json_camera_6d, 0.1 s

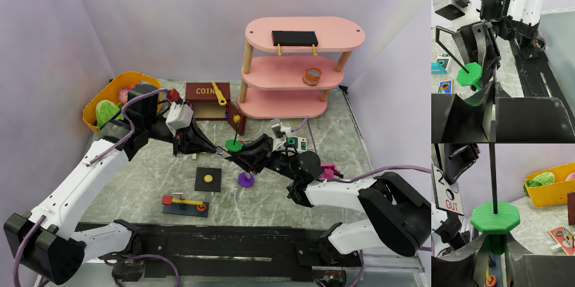R 47 27 701, -91 -40 -8, 19 -60 78, 18. L -10 10 620, 98 22 1, -18 84 -51, 2. Camera 846, 1 -55 -83
{"right": {"position": [0.047, 0.027, 0.701], "rotation": [0.361, -0.692, -0.626, 0.191, -0.602, 0.776], "gripper": 0.018}, "left": {"position": [-0.010, 0.010, 0.620], "rotation": [0.120, -0.495, -0.860, -0.182, 0.841, -0.509], "gripper": 0.002}}

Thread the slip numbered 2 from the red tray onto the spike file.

{"right": {"position": [0.047, 0.027, 0.701], "rotation": [0.361, -0.692, -0.626, 0.191, -0.602, 0.775], "gripper": 0.000}, "left": {"position": [0.022, -0.025, 0.591], "rotation": [-0.026, -0.503, -0.864, -0.235, 0.843, -0.484], "gripper": 0.000}}
